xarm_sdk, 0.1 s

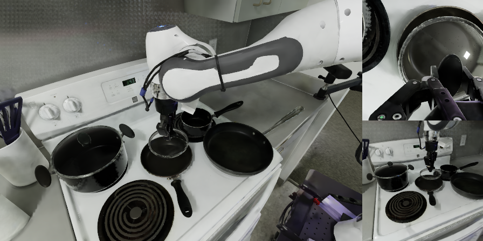R 639 259 146, -1 0 -100, -50 87 1, 35. Camera 287 548 589, 54 -54 -64, -71 -71 0
arm.set_servo_cartesian([639.0, 259.2, 145.6, 179.6, -0.3, -150.2])
arm.set_gripper_position(332)

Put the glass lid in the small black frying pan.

arm.set_servo_cartesian([638.2, 271.3, 113.6, 180.0, 0.0, -154.2])
arm.set_gripper_position(4)
